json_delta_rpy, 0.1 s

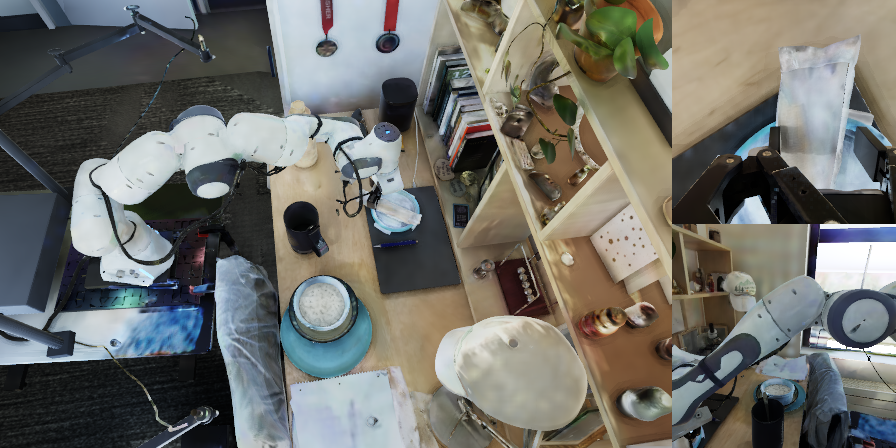R 726 144 46, 0 0 -100, 49 87 0, 58. Camera 543 -564 1273, 3 46 -89, 100 -7 0

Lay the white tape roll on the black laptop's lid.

{"arm": {"position": {"x": -2.3, "y": 3.6, "z": 10.5}, "rotation": {"roll": 0.6, "pitch": 0.1, "yaw": -1.1}}}
